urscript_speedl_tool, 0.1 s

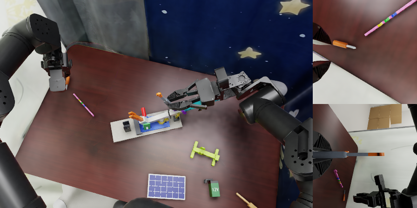R 47 762 296, -95 21 -21, -22 -1 98, 12. L -387 876 464, -26 96 12, -95 -24 -20, 29. Camera 969, 0 93 36, 100 0 0

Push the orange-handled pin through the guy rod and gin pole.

speedl(in_tool([-0.004, -0.002, -0.006, -0.02, 0.01, -0.01]), a=5) # right
rq_move(255) # right
speedl(in_tool([-0.019, -0.005, 0.082, 0.86, -0.33, 0.43]), a=5) # left
rq_move(173) # left
